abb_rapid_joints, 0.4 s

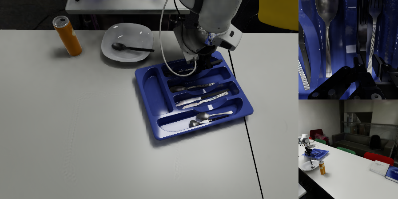R joints 18 31 10 -120 -8 150 -71, 503 273 36, -3 0 -100, -97 -26 3, 22. Camera 946 89 627, -46 0 -89, 0 100 0
MoveAbsJ [18.2,30.9,9.7,-120.2,-8.3,149.9,-70.8], vmax, fine, tool0;
g_MoveTo 21.6;

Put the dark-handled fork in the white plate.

MoveAbsJ [19.9,31.9,8.1,-119.7,-9.4,151.8,-69.3], vmax, fine, tool0;
g_MoveTo 22.4;
